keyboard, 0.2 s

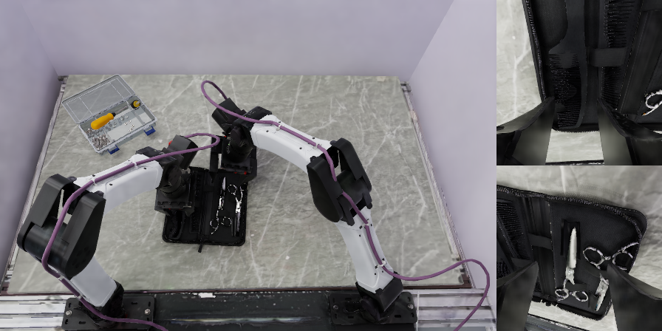R -24 913 502, -26 96 11, 97 26 1, 70. L -146 921 410, 4 98 20, 100 -4 -2, 43. Camera 960, 3 86 51, 100 -4 0

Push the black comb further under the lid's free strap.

R> f1 L> d1 r1 w1 x1
